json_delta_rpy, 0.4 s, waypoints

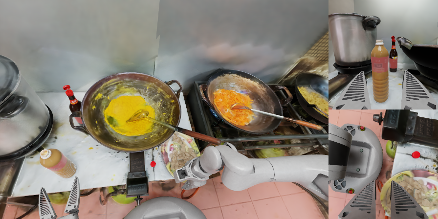R 358 -65 104, -2 11 -99, 99 15 0, 41. L 388 433 169, 97 24 -9, 24 -97 0, 105. Camera 239 154 885, 55 -20 -81, -14 -98 14

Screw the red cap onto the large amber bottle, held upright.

{"right": {"position": {"x": 28.1, "y": 26.4, "z": 7.1}, "rotation": {"roll": -6.3, "pitch": -1.4, "yaw": 26.5}, "grip": 0.35}, "left": {"position": {"x": 27.8, "y": 20.3, "z": -7.0}, "rotation": {"roll": 0.4, "pitch": -2.3, "yaw": 1.9}, "grip": 0.88}}
